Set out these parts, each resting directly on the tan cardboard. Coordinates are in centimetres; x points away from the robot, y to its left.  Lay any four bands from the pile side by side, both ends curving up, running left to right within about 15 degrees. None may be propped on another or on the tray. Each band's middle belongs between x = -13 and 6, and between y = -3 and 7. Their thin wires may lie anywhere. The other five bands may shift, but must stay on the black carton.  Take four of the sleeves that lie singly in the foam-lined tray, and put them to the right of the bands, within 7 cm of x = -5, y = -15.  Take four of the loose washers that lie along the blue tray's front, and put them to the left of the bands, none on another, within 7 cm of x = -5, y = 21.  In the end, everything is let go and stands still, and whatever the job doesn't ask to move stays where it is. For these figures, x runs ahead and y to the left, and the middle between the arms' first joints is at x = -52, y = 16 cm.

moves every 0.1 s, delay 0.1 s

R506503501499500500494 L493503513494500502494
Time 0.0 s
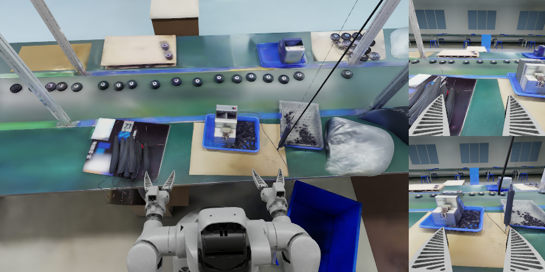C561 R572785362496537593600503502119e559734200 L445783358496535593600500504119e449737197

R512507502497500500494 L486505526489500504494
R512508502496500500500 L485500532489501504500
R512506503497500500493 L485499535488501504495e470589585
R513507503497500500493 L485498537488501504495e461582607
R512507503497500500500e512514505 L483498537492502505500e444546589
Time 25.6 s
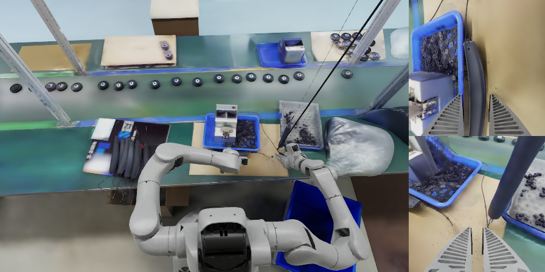C561 R600824400478578559593499536021e624757269 L531829400504582557492557418052e463713349

L497500500506500500500e502499500
L498500502503500500500e507487501
L500500500500500500500
L500500500
hold
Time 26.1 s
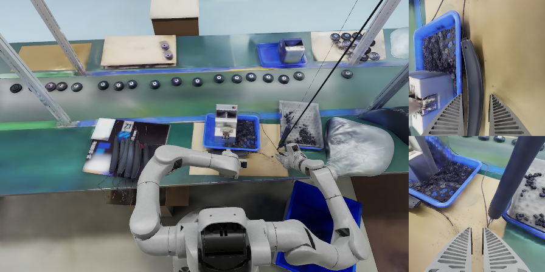C561 R600824400478578559593499536021e624757269 L530830398504581559492559420052e462715349

hold
hold
Le502495501
Le502495501
L501498502
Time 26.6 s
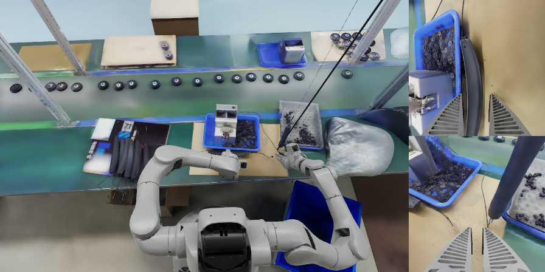C561 R600824400478578559593499536021e624757269 L530830398504580559492559420052e461716349

hold
hold
R500499498500501501500 L501497499
R500499497499501501500 L500495497
R508494495498502501500 L498485489499500500500e499486502
R518487494498503500500 L495477481e499477503
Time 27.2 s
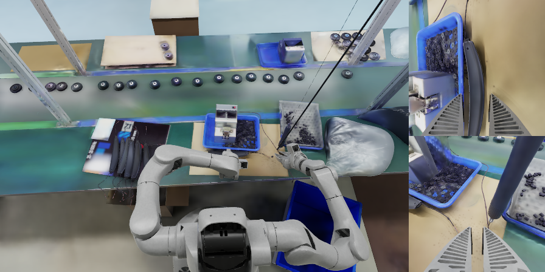C561 R601822400478578559594501535021e624757269 L530828395504581558492558419052e461713349

R526489495498505499500 L491470485500503502500
R528497494498506500500 L485472487500504503500
R531499496498507500500 L474479490498507505500
R531499495498507500500e506492500 L468485495497509507500e481458501
R527499498498507500500e507491502 L462489500496510508500e479455499
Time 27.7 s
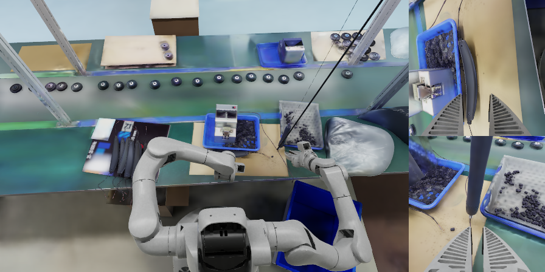C561 R615817399483579559597502525021e626755270 L521818387503584554481553418052e456700350

R526499502498506499500 L464489503497510507500
R518499503499504499500 L473492503498507505500
R519497504499505499500 L473493502497507504500e491457492
R522497504499506499500 L468494501496510505500e492449487
R518497504500505499500e505493504 L477489505498508504500
